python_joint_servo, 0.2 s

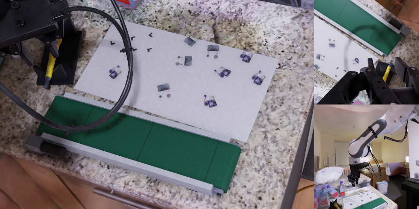R joints 3 -9 13 -137 -1 130 -1, 470 127 258, 6 -4 -100, -30 95 -6, 39. Camera 9 -204 863, 51 19 -84, 10 -98 -16
arm.servo_j([0.060, -0.163, 0.223, -2.382, -0.021, 2.267, -0.015])
arm.gripper.move(0.039)

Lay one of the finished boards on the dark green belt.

arm.servo_j([0.045, -0.023, 0.200, -2.299, -0.047, 2.325, -0.161])
